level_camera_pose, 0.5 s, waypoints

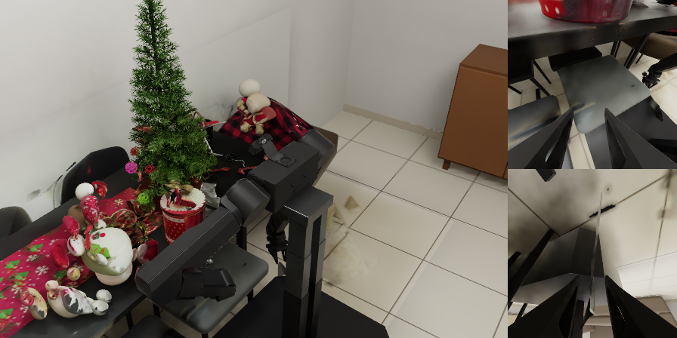R 129 1782 1819, 18 92 -35, 91 -2 42, 39. L -165 1381 1317, -38 50 78, 90 -1 44, 47. Base. Camera 2069, 0 56 83, 100 0 0
R532945705518592465591498542039 L459845579462550578590499544047 B500500500

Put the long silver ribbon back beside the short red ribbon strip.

R535949704518592465591498542033
